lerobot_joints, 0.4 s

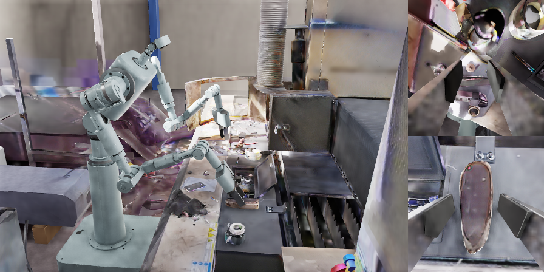R joints 153 -92 -81 -93 1 81 -11, 588 -321 17, 57 2 -82, 3 -100 0, 72. L joints -147 -97 122 -114 9 126 -59, 479 302 84, 18 11 -98, 54 -84 0, 40. Camera 573 -1774 844, -10 93 -34, 99 11 0
{"right_j1.pos": 152.8, "right_j2.pos": -92.2, "right_j3.pos": -81.1, "right_j4.pos": -92.8, "right_j5.pos": 0.8, "right_j6.pos": 80.9, "right_j7.pos": -10.8, "right_grip.pos": 81, "left_j1.pos": -147.4, "left_j2.pos": -96.6, "left_j3.pos": 121.5, "left_j4.pos": -113.6, "left_j5.pos": 8.7, "left_j6.pos": 126.0, "left_j7.pos": -58.9, "left_grip.pos": 46}

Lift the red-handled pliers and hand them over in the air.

{"right_j1.pos": 154.0, "right_j2.pos": -92.4, "right_j3.pos": -81.1, "right_j4.pos": -98.7, "right_j5.pos": 0.4, "right_j6.pos": 87.6, "right_j7.pos": -10.7, "right_grip.pos": 81, "left_j1.pos": -147.4, "left_j2.pos": -96.6, "left_j3.pos": 121.5, "left_j4.pos": -113.6, "left_j5.pos": 8.7, "left_j6.pos": 126.0, "left_j7.pos": -58.9, "left_grip.pos": 45}
